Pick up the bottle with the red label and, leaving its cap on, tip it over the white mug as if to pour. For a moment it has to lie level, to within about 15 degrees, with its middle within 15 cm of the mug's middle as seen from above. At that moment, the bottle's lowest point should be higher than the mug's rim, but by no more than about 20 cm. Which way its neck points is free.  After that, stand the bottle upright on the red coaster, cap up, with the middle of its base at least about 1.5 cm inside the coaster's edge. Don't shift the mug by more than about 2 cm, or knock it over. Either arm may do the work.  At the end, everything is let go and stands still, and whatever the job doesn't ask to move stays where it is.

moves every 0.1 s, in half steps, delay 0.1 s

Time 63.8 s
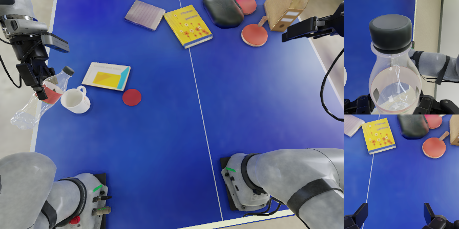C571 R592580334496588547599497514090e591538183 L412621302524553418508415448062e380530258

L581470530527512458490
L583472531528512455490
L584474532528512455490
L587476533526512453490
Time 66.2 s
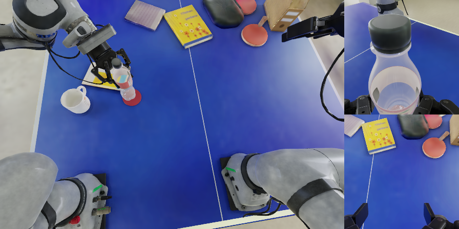C571 R592580334496588547599497514090e591538183 L466637326559559445432499427062e364556268

L518536505
L518532502498500494490
L519524504498500494490
L519522504498500494490
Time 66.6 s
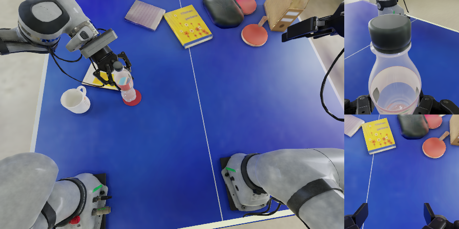C571 R592580334496588547599497514090e591538183 L465640326559559445432499426062e364558269

L518522502498500494490
L518522502498500494490
L520522501498500494490
L520520501498502494490
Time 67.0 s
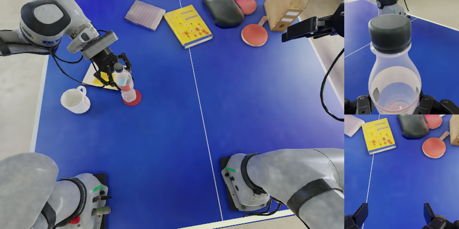C571 R592580334496588547599497514090e591538183 L465642326559559445432499426062e364559269

L520518501497502492490
L520516501497500492490
L519516504498500494490
L519514504498500494490
